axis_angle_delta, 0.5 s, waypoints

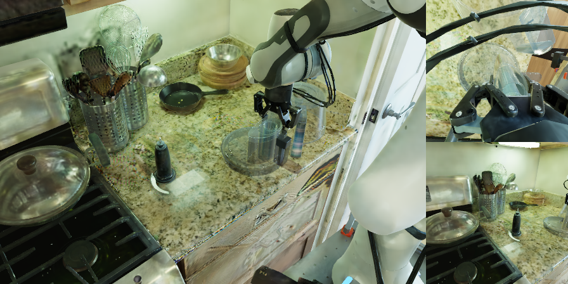R 420 -109 115, -2 0 -100, -98 -21 2, 65. Camera -137 531 797, 60 -45 -66, -60 -80 0

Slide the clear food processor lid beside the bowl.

position: 0.7 -0.3 -1.1; rotation: -0.08 -0.71 0.70 1.6; gripper: 8.8
